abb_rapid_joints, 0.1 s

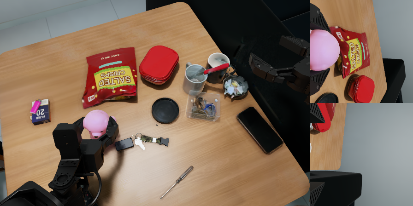R joints 5 -10 -34 -148 -8 66 42, 483 -343 263, 93 25 -27, 26 -97 0, 108. L joints 4 24 3 -147 57 76 31, 446 150 142, 79 -22 -57, -27 -96 0, 73. Camera 163 61 777, 41 -12 -90, -29 -96 0
T_ROB_R: MoveAbsJ [4.6,-10.0,-34.0,-148.2,-8.0,66.3,41.8], vmax, fine, tool0;
T_ROB_R: g_MoveTo 107.8;
T_ROB_L: MoveAbsJ [3.9,24.3,3.2,-147.1,57.2,76.0,30.5], vmax, fine, tool0;
T_ROB_L: g_MoveTo 72.7;

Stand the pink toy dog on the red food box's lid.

T_ROB_L: MoveAbsJ [-4.3,20.7,-1.5,-142.9,57.8,80.2,33.6], vmax, fine, tool0;
T_ROB_L: g_MoveTo 47.8;
